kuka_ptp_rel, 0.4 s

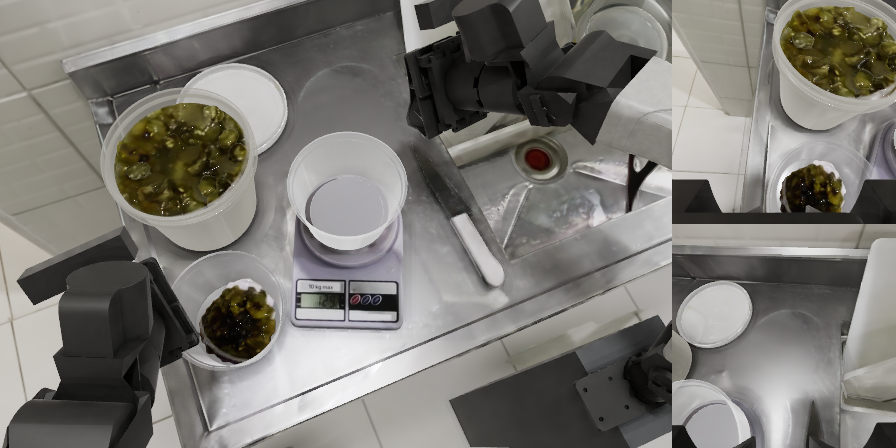R joints 24 95 85 -34 6 15, 404 -158 184, 69 19 -70, 16 -98 -10, 46. L joints -24 66 58 -41 -14 -24, 276 232 167, 68 -4 -74, 4 -100 9, 36. Camera 84 99 764, 35 -14 -92, -38 -93 0

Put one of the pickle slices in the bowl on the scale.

R: PTP_REL {A1 -6.00, A2 -1.29, A3 -0.26, A4 3.04, A5 -3.27, A6 -7.81}
R: GRIP(45.3)
L: PTP_REL {A1 0.81, A2 7.71, A3 9.49, A4 -0.42, A5 4.23, A6 5.80}
L: GRIP(36.2)
